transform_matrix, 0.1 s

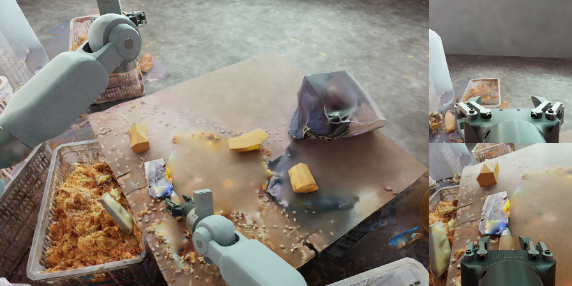R 621 84 34, 57 57 -59, 53 -80 -27, 55. L 907 280 483, 86 41 -29, 43 -90 0, 94. Camera 187 -134 866, 63 13 -76, 20 -98 0
right matrix: 0.631 0.531 0.566 0.621 0.163 -0.804 0.573 0.084 0.758 -0.269 -0.594 0.034; gripper: 0.055
left matrix: 0.262 0.429 0.864 0.907 0.121 -0.903 0.412 0.280 0.957 -0.004 -0.288 0.483; gripper: 0.094

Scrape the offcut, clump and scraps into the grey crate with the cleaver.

right matrix: 0.627 0.531 0.570 0.617 0.160 -0.804 0.573 0.076 0.763 -0.268 -0.588 0.079; gripper: 0.056
left matrix: 0.262 0.430 0.864 0.907 0.121 -0.903 0.412 0.280 0.958 -0.004 -0.288 0.483
